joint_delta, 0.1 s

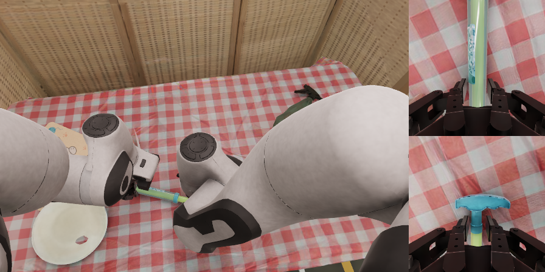R joints 17 17 13 -145 -12 161 104, 386 -4 30, 0 0 -100, -95 31 0, 26. L joints -5 16 -3 -145 3 161 53, 450 181 29, 0 0 -100, -95 32 0, 32. Camera 144 9 777, 53 -5 -85, -9 -100 1

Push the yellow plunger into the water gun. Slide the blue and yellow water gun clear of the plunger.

R500500500500500500500512 L502500501498500502503514
